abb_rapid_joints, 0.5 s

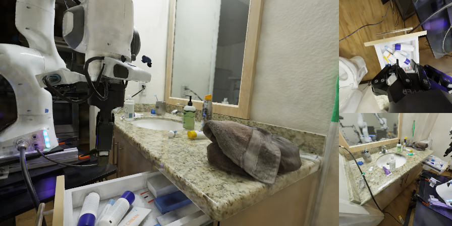R joints -66 9 -25 -134 4 138 -63, -15 -495 54, -2 7 -100, 54 84 5, 45. Camera -221 -821 208, 80 58 -14, 59 -80 6
MoveAbsJ [-66.1,8.6,-25.1,-134.1,3.9,138.0,-62.6], vmax, fine, tool0;
g_MoveTo 44.9;

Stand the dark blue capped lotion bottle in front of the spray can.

MoveAbsJ [-73.5,13.6,-16.3,-130.7,0.5,133.3,-98.1], vmax, fine, tool0;
